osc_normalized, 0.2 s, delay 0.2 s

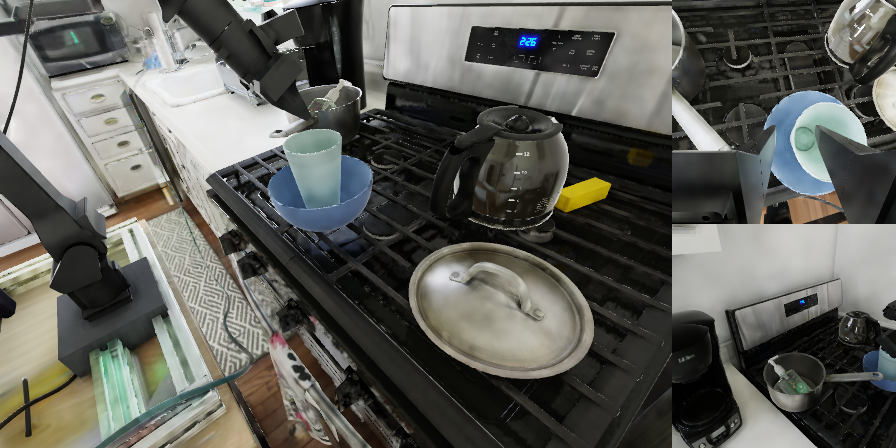R 364 -53 200, 51 -20 -84, -20 -97 11, 36. Camera 125 -503 367, 41 67 -61, 80 -59 -11

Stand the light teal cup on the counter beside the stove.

[0.009, -0.013, -0.092, 0.000, 0.000, 0.000, 0.12]
